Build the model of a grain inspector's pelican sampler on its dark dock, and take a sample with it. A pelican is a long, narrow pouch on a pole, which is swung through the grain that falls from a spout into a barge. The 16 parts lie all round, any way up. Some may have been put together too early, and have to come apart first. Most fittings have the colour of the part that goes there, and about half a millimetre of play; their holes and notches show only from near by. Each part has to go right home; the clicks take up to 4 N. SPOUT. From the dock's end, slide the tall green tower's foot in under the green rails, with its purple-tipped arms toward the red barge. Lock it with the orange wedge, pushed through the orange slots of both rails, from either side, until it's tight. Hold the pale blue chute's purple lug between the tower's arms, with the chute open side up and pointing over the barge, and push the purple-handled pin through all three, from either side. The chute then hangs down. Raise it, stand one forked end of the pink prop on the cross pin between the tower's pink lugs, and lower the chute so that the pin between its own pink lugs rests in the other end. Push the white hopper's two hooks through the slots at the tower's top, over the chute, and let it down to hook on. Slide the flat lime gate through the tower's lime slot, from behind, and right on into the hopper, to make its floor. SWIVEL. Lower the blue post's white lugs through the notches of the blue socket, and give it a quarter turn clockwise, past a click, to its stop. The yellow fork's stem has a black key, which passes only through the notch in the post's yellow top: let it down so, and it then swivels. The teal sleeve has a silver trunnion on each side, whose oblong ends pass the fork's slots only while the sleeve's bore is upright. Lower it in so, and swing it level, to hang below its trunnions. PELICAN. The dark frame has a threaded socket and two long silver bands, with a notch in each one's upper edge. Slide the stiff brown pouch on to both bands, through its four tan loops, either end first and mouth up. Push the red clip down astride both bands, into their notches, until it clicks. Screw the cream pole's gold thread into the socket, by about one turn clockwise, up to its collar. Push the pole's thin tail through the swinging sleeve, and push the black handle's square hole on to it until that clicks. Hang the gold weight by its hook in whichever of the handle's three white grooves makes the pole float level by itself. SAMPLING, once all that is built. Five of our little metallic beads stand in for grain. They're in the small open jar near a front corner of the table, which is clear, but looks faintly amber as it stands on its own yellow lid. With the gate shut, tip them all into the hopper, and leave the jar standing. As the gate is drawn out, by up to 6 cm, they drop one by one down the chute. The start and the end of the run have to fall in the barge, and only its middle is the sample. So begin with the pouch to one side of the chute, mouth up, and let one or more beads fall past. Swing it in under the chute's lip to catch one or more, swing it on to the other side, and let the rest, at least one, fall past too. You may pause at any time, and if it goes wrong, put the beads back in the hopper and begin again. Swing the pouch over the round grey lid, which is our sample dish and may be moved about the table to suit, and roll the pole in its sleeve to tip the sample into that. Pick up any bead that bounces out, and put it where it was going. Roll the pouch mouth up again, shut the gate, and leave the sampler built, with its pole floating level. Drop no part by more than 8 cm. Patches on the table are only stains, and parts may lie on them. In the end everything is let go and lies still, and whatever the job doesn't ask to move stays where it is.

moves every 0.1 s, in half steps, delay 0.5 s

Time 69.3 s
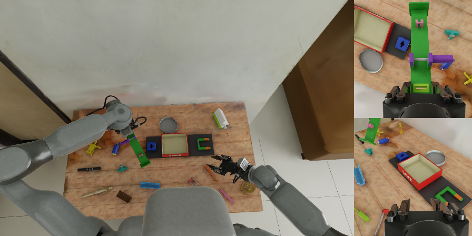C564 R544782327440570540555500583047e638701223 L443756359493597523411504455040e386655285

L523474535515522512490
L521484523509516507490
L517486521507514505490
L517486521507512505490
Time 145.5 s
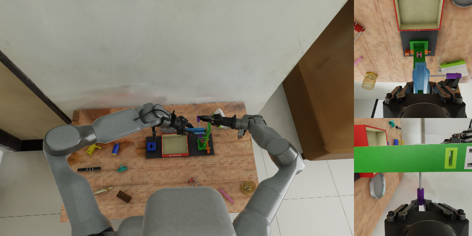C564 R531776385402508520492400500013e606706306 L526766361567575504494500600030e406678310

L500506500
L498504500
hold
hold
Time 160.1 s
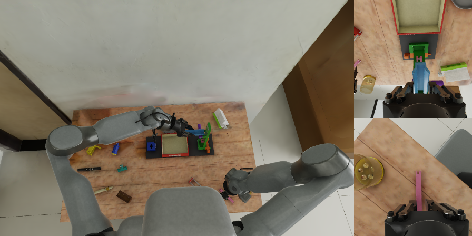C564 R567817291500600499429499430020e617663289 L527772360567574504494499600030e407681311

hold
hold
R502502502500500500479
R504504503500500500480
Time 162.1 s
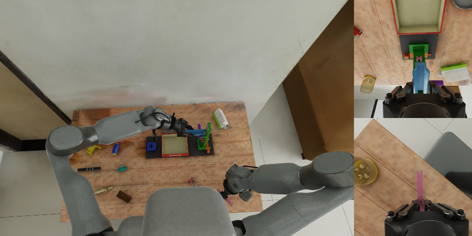C564 R561806288494600493427491432011e619656281 L527772360567574504494499600030e407681311

R432500467483510520490
R431496470483510520490e495524525
R429492470483510520490e492522527
R435494475483508518490
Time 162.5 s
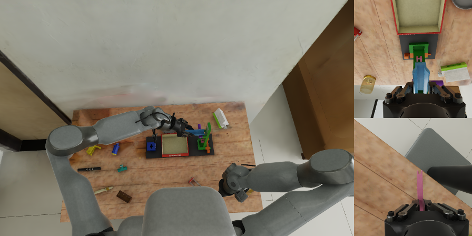C564 R551805283483598486426478437011e617656283 L527772360567574504494499600030e407681311

R433490475483508518490
R431486476485510520490
R435484477485510520490
R434482479483512520490
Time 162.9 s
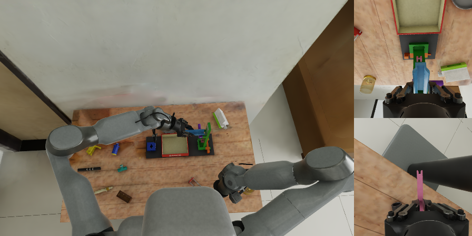C564 R537804277468592477426461446011e618662286 L527772360567574504494499600030e407681311

R431480485483512520490
R437480485485510518490
R437476489485512518490
R433472491483514520490
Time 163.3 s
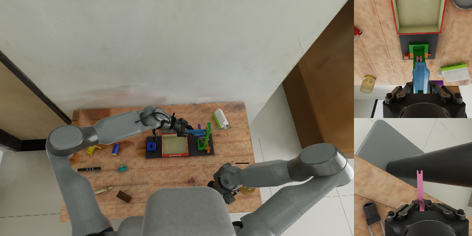C564 R523802272454584470429445455011e617667291 L527772360567574504494499600030e407681311

R441476492485512518490e503538508
R442474496485512518490e503538506
R436466499485514522490
R447470503487512518490
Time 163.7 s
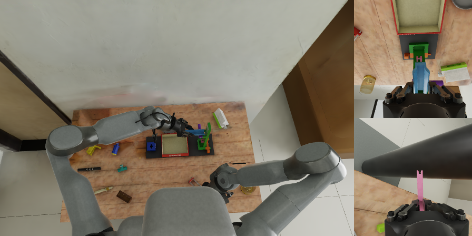C564 R510797270441573466434432468011e617673294 L527772360567574504494499600030e407681311

R443466504483516520490
R430456513480520526490
R429452517480520528490
R435452521480520526490
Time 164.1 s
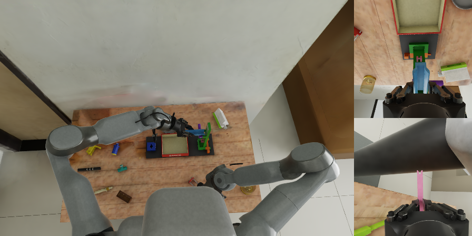C564 R497791269429561465442421481011e617680296 L527772360567574504494499600030e407681311

R440452528480522526490
R443454533480524526490
R450456540480524526490
R454456544482524526490
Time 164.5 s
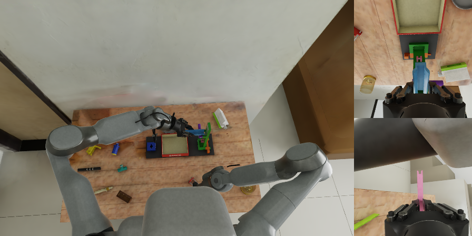C564 R485783271416544469455411497011e616687298 L527772360567574504494499600030e407681311

R463460551483526524490e498550498
R467460552481526524490e499550496
R476464561483528522490
R481468562483530522490
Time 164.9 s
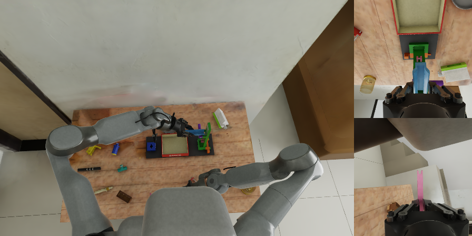C564 R473773278405523479473405516011e614695300 L527772360567574504494499600030e407681311

R489474565483530522490
R495478566483528520490
R499490540490516511490
R503490539490518511490
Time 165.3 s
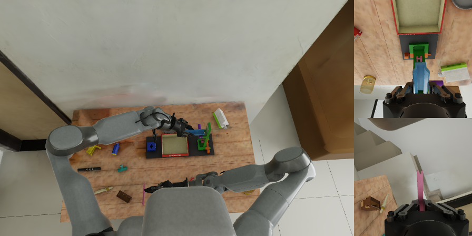C564 R466764289400505496494405531011e613704300 L527772360567574504494499600030e407681311

R510488560488526516490
R507494541490518511490
R510500542491520509490
R520496559488528515490
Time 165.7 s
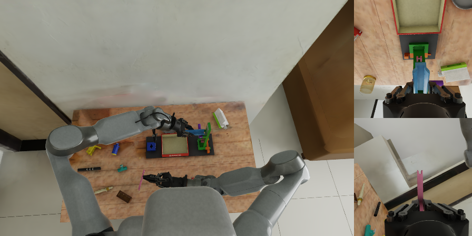C564 R464759302402492516514409540011e612712299 L527772360567574504494499600030e407681311

R515500540490518511490
R519508539491518509490
R531506557488526511490
R524508544491522509490
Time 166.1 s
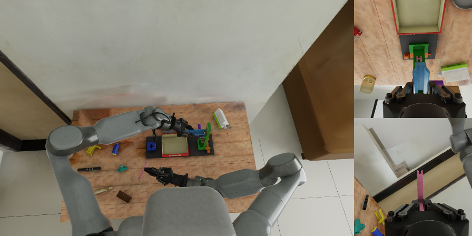C564 R466757312406486531527414543011e612717298 L527772360567574504494499600030e407681311

R527510538491520509490e502530482
R538516548491526509490e503532478
R536516543491524507490
R537520537491522507490
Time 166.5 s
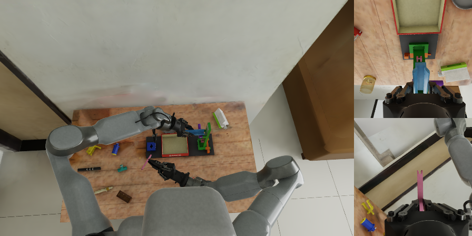C564 R470757322413481546541419543011e611722296 L527772360567574504494499600030e407681311

R547522543491526507490
R542524536491524505490
R542524530491522505490
R550528533489524505490
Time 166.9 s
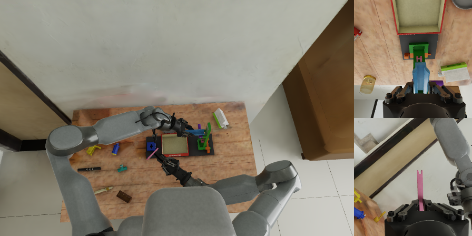C564 R477760332424480561552425540011e611728293 L527772360567574504494499600030e407681311

R550530531492524503490e508528469
R555530528492524503490e509532461
R563536527490526503490
R563536525490526503490
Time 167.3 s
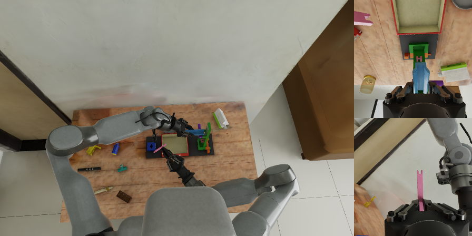C564 R486764339436481574562429535011e611732290 L527772360567574504494499600030e407681311

R560534518492526501490
R563536515492526501490e508532455
R563540511492524501490e509534447
R570544507490526499490
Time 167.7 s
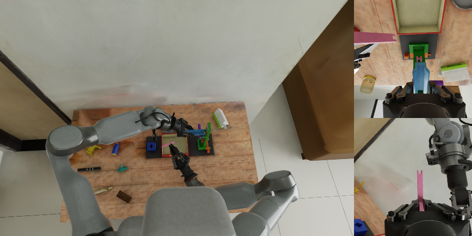C564 R496769345450485585569433529011e612737285 L527772360567574504494499600030e407681311

R570544505490526497490
R564540505492524499490e504526454
R542526502494516499490e506524452
R542532506494516499490
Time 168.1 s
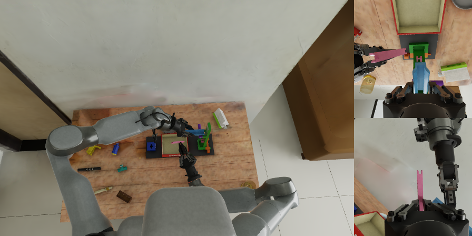C564 R508776349466489593574435520011e613741279 L527772360567574504494499600030e407681311

R545536514494516499490
R544536516494516499490
R535526513496514499490e497522461
R519516509498508500490e498524453
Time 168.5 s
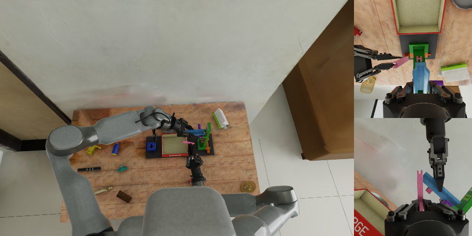C564 R521783351481495598575435511011e614746272 L527772360567574504494499600030e407681311

R511512512
R504508519
R499504522
R497502520e494514483
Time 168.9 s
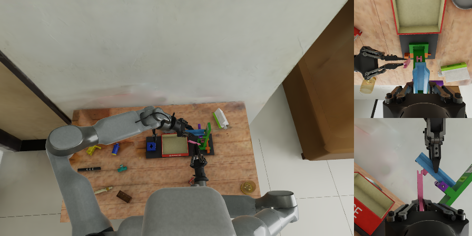C564 R529790353492499600576435505011e614749267 L527772360567574504494499600030e407681311

R498500518e495516477
R503502510
R501504508
R499502510
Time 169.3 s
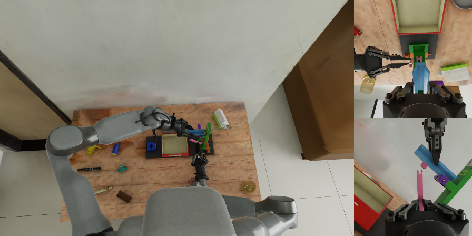C564 R531792356494500600576435504011e613751262 L527772360567574504494499600030e407681311

R496502512e494510487
R496498512e494512483
R501500504
hold
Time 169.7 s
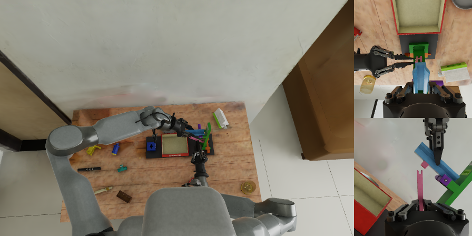C564 R531792359494500600576435504011e613753260 L527772360567574504494499600030e407681311

hold
hold
R500504500
R504508501
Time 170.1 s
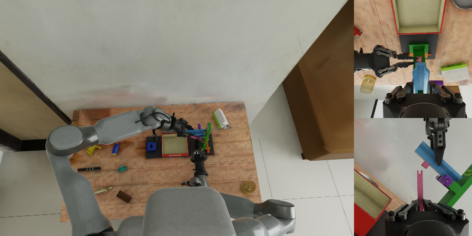C564 R531792361494499600576435504011e612754259 L527772360567574504494499600030e407681311

R504506501
R502504500
R502504500
R504506499e500506482
R504506499e501506480
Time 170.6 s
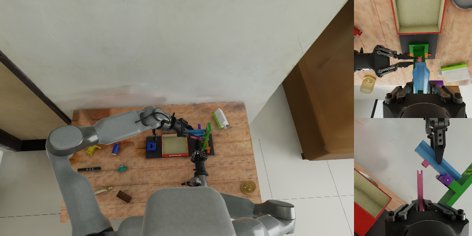C564 R531793361494499600576435504011e612754258 L527772360567574504494499600030e407681311

R506508499
R504506501
hold
hold
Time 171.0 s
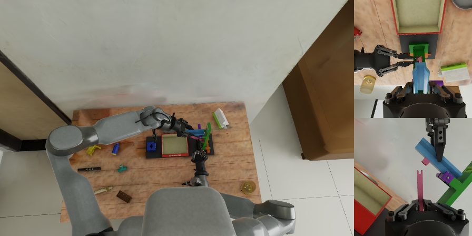C564 R532794361494499600576435504011e612755258 L527772360567574504494499600030e407681311

hold
hold
R504504501
R506506501498500500490
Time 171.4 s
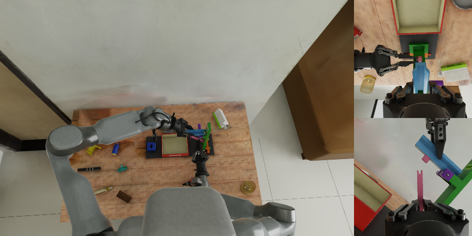C564 R533795361494500600576435504011e612755256 L527772360567574504494499600030e407681311

R508508501
R506508501
R504504501
R502502500
R502502500
R502504500
